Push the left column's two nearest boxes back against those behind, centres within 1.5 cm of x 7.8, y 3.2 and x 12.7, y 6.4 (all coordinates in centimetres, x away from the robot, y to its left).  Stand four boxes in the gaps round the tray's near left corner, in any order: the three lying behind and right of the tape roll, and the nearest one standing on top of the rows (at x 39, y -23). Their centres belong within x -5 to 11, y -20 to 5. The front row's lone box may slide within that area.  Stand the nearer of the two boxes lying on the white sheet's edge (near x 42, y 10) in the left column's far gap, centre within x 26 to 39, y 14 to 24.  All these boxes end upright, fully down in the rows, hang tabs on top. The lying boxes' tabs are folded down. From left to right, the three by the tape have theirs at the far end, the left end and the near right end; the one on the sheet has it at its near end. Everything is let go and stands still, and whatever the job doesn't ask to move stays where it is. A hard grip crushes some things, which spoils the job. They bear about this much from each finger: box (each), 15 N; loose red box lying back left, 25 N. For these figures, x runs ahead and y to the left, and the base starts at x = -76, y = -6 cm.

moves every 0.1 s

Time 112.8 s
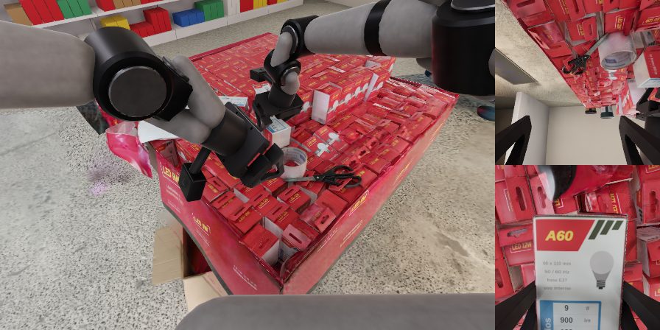C546 R513600380482596522586504551058e551518303 L508573322556576533450499587076e426499255

R501472501
R499479501
R499488500
R500493500
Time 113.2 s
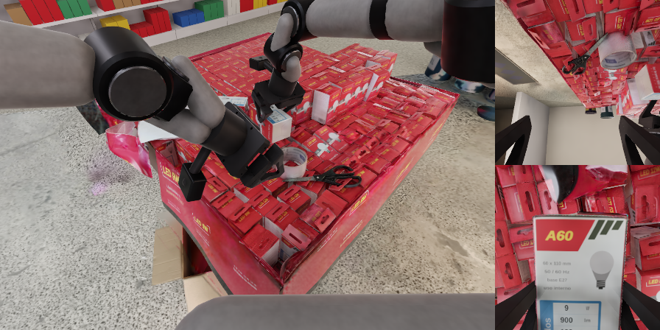C546 R513594379482596522586504552058e551515301 L508573322556576533450499587076e426499255

R500496500
R501496501
R501496500
R500496500
R501496501
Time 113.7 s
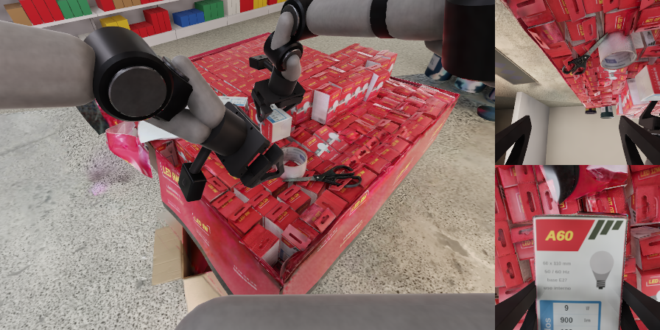C546 R513594379481596522585505552058e551515301 L508573322556576533450499587076e426499254

R500498500
hold
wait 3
R503498496501496503500
R505498492502492506500
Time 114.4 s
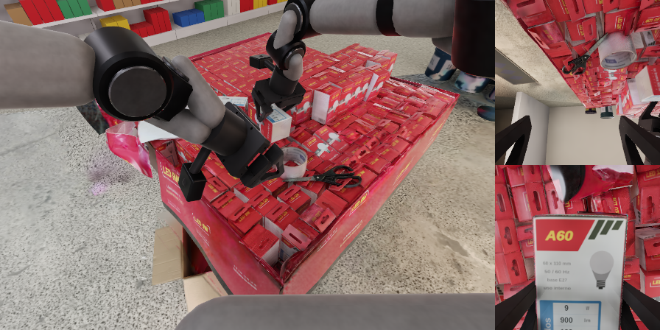C546 R512593378476595521583509555058e554513300 L508573322556576533450499587076e426499255

R511497488504487510500
R515497485505484512500
R518495482505483513500
R518495481506482515500
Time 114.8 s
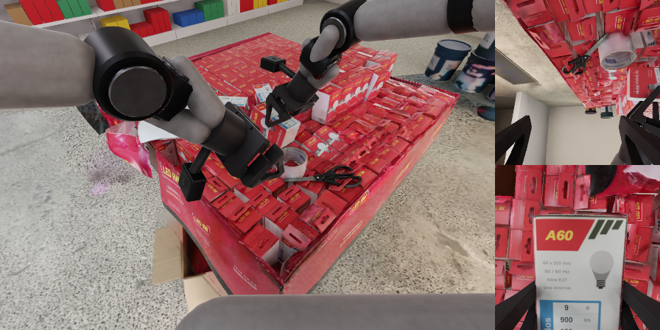C546 R516591371454587518565519574058e570508295 L508573322556576533450499587076e426499254

R515496478506481515500
R516498476505481515500
R511498475505480515500
R508500474505480516500
